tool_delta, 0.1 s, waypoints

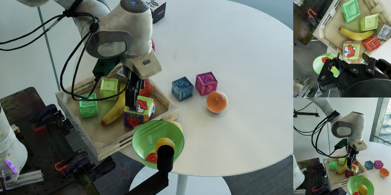R -30 910 802, 0 100 0, 25 0 97, 88. Camera 1027, 0 75 66, 100 0 0

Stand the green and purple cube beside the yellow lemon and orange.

R503505536500499500501
